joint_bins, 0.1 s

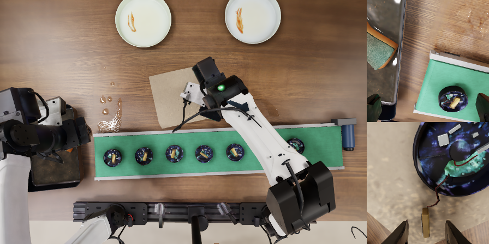R joints 28 123 90 -57 0 -42, 353 -58 24, 0 0 -100, 94 -34 0, 33. L joints 18 91 72 -73 -1 1, 255 333 138, -1 0 -100, 31 -95 0, 82. Camera 288 32 749, 1 0 -100, 0 -100 0

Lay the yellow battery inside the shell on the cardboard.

128 128 128 128 128 128 88 128 128 128 128 128 128 225
